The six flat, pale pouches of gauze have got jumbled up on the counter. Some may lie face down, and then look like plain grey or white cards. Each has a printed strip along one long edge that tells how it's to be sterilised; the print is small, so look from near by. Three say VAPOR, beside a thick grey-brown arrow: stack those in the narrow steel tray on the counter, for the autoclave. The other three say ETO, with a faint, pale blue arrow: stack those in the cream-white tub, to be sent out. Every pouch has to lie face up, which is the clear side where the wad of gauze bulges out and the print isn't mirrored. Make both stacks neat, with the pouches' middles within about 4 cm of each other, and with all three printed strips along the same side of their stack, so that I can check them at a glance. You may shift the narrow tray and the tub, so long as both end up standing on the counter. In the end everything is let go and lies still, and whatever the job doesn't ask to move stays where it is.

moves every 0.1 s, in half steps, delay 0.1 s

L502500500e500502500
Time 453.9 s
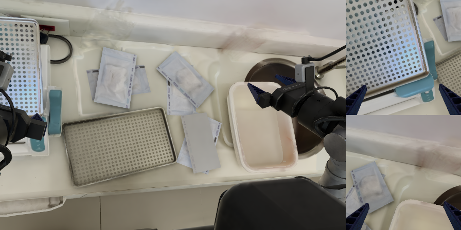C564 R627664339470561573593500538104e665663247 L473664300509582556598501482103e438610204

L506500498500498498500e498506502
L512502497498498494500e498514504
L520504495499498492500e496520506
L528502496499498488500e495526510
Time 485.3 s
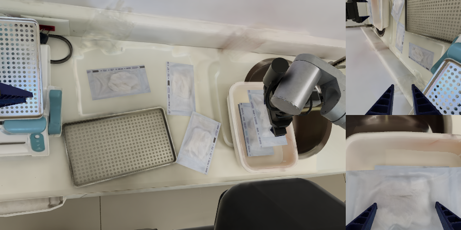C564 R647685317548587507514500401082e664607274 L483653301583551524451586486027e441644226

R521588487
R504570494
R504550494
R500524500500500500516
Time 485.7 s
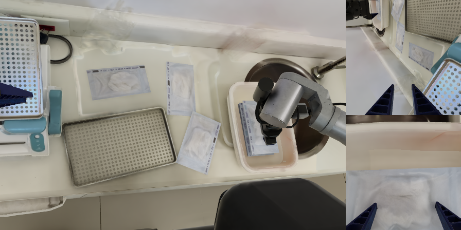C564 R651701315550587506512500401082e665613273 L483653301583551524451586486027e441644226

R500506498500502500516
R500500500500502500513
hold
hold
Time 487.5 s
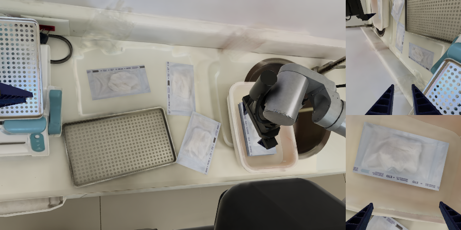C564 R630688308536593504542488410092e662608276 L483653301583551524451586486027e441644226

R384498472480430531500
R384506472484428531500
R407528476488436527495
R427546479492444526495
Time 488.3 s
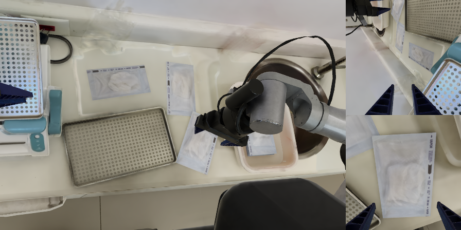C564 R599697300502600501595499468086e658614280 L483653301583551524451586486027e441644226

hold
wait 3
R502524506
R503546510500500502500
R506556506
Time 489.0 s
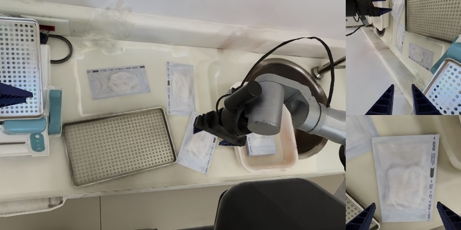C564 R599700301501600502595500468086e658616280 L483653301583551524451586486027e441644226

R506554506
R502542502
R500530500
R500516502498500502460
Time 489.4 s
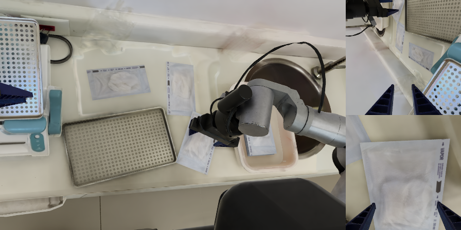C564 R600710302501600502595500468086e658620280 L483653301583551524451586486027e441644226

R500506500498500502460
R502502500500500500460
R502502500500500500460
R502502500500500500460
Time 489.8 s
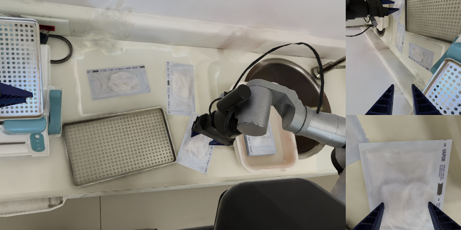C564 R600711303500600501595501469062e658621281 L483653301583551524451586486027e441644226

R502502498500500500460
hold
hold
hold
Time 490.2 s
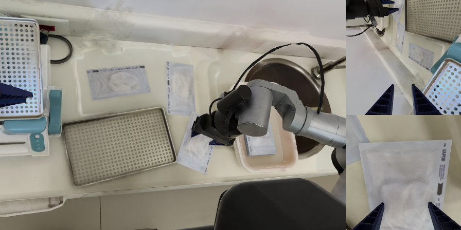C564 R600711303499600501595501469062e658621281 L483653301583551524451586486027e441644226

hold
R490478497
R480456497
R456444499500488500490
R444444496500474500490
R432454495502448500490
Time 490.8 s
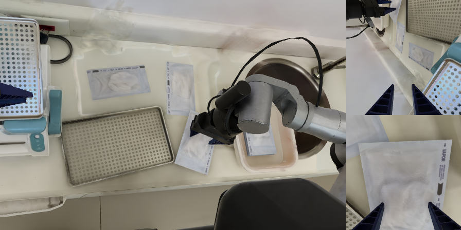C564 R594703301500600500597500474062e654619283 L483653301583551524451586486027e441644226

R430464495502426500490
R424476491500414500490
R424482495500408500490e422516533
R422488493500404500490e418518529
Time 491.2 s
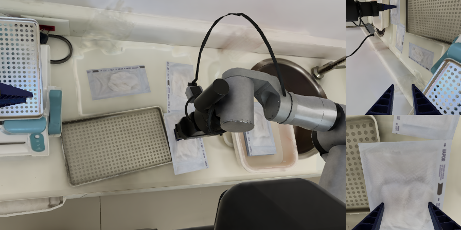C564 R580697299500600500595500530062e641618290 L483653301583551524451586486027e441644226

R422492493500406500490
R422496493502406500490
R424500493502406498490
R426504491500406498490
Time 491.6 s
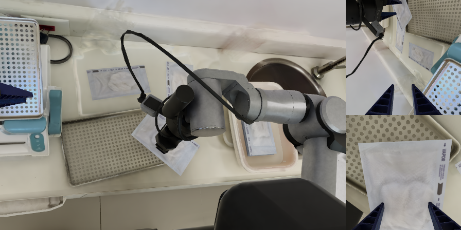C564 R563696297499600500551500586062e624621295 L483653301583551524451586486027e441644226

R426508491500406500490
R428516493500420500490
R428522493500432500490
R438538494500456500490
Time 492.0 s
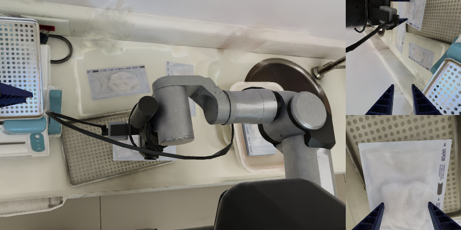C564 R548699294499600500488500599062e609623295 L483653301583551524451586486027e441644226

R448550494502480498490
R470550498500492498490
R486544499
R498526502500502500516
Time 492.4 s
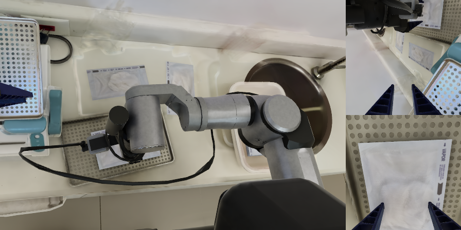C564 R539708293500600500472500596062e599627293 L483653301583551524451586486027e441644226

R500508498500500500516
R500500500500500500513
hold
hold
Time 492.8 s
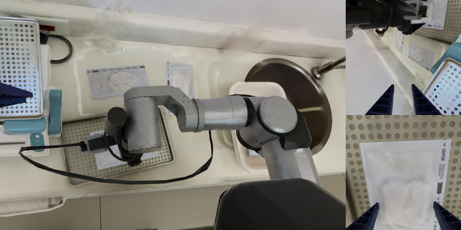C564 R539710293500600500472500596076e599628293 L483653301583551524451586486027e441644226

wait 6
R504478502
R510454505
R511432545502504506500
R513426577501506510500
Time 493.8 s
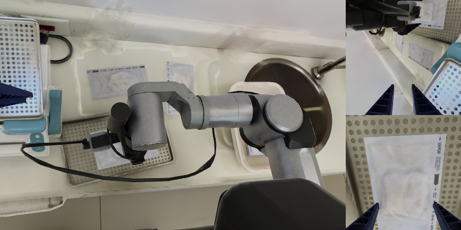C564 R540704295499600499473501596076e601625294 L483653301583551524451586486027e441644226

R513442609499518520500
R508462621496524528500
R511480629494532536505
R507486627491534541505
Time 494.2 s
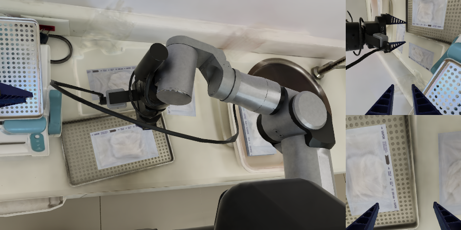C564 R542694317483599499484499599077e610622295 L483653301583551524451586486027e441644226

R511490611490530535500
R508492595488526529500
R503494568493518520500
R503496550495512512500
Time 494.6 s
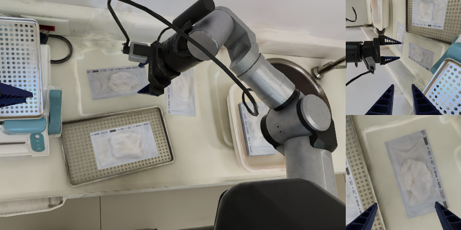C564 R544691338460592497502504600080e615625295 L483653301583551524451586486027e441644226

R498496524498504506500
R499496508
hold
hold
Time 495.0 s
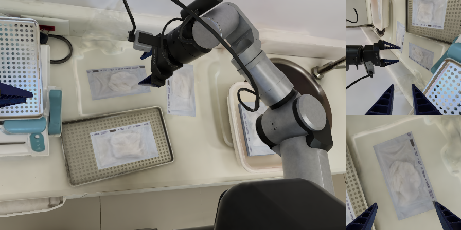C564 R544691343457590497506506600081e612626295 L483653301583551524451586486027e441644226

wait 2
R490520499502500502500
R482542501
R476564496506500502500
R476570498510500503500
R484566493506500502500
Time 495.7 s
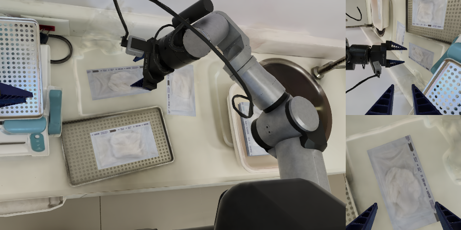C564 R540700343455589501506502600081e612630295 L483653301583551524451586486027e441644226

R486558493
R494544498
R498534500
R504518502502500500460
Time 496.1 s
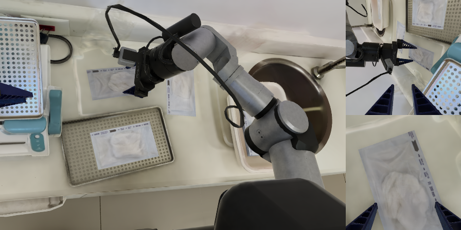C564 R537709342454589503506500600081e611635293 L483653301583551524451586486027e441644226

R502510498502500500460
R502504500500500500460
R502504500500500498460
R502504500500500498460
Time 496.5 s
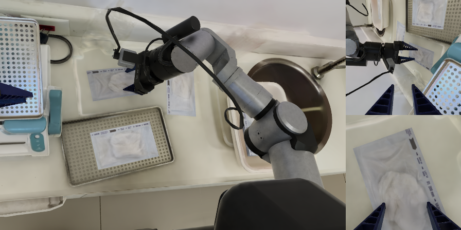C564 R537711343453588503506499600058e611636293 L483653301583551524451586486027e441644226

R502502498500500500460
R502502498
hold
hold
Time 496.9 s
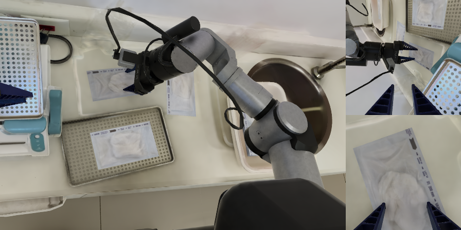C564 R537711342453588503506499600058e611636293 L483653301583551524451586486027e441644226

hold
R500474498
R500448494
R503424454
R506418410
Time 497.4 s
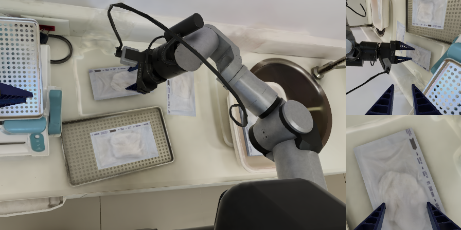C564 R538705341454589503508500600058e615634294 L483653301583551524451586486027e441644226

R511446374502492500490
R512476356502490500490
R514502355500492502490e565522480
R514512359500494502490e552534479
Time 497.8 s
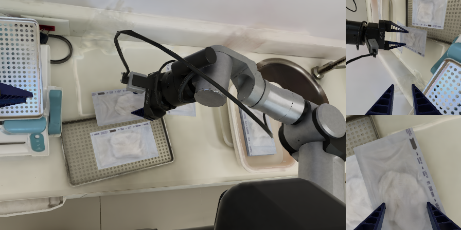C564 R541696317454589504507499600058e631630293 L483653301583551524451586486027e441644226

R512528387
R508540414
R505546452
R502542476
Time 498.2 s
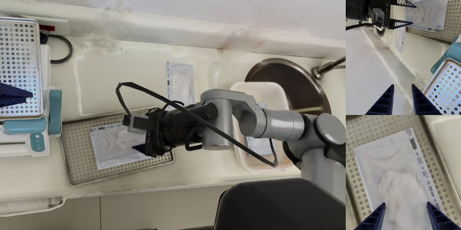C564 R544703297453588503505499600058e638637289 L483653301583551524451586486027e441644226

R498524494500498502516
R498508496500498502516
R498498502500500500513
hold
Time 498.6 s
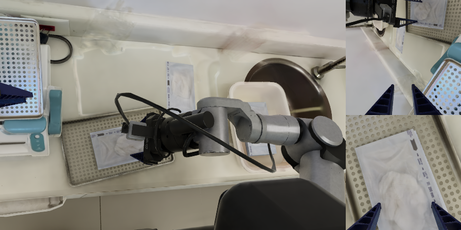C564 R544707295453588502504500600072e639639288 L483653301583551524451586486027e441644226

hold
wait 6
R506472506
R511446513
R533446546494514496500
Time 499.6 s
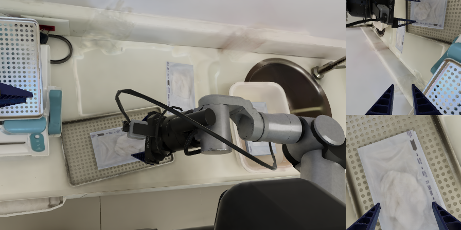C564 R545704295453588501504501600073e639637289 L483653301583551524451586486027e441644226

R553458572487528491500
R566478591479554483500
R568490591472572476500
R568498589472580474500
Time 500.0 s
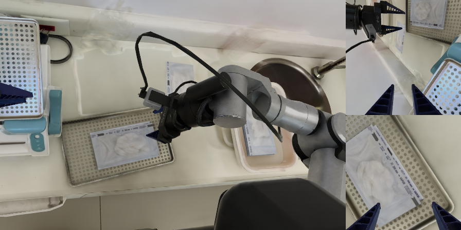C564 R556697309463593501533512594073e640630290 L483653301583551524451586486027e441644226

R566502593476584472500e461496513
R568506589480586473506e453498515
R566504587482588473506
R568504587488582473500
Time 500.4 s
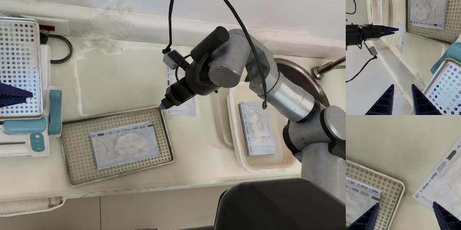C564 R570697327483599501584514553076e632628293 L483653301583551524451586486027e441644226

R567506583492578473500
R556504566497556482500
R541502549499534488500
R524502526500516494500
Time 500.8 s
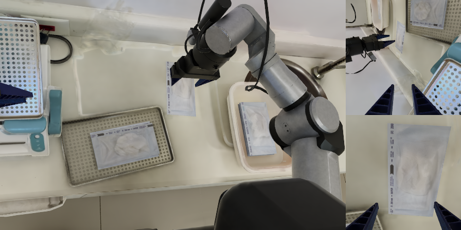C564 R581698342498600500600502508078e621625295 L483653301583551524451586486027e441644226

R508502507500506498500
R504502502
hold
hold
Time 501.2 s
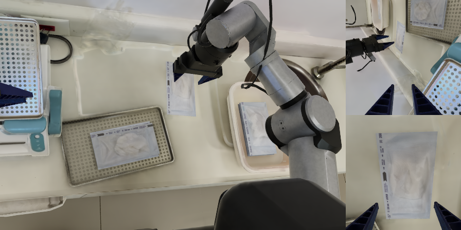C564 R583698344500600500600500503078e618625295 L483653301583551524451586486027e441644226

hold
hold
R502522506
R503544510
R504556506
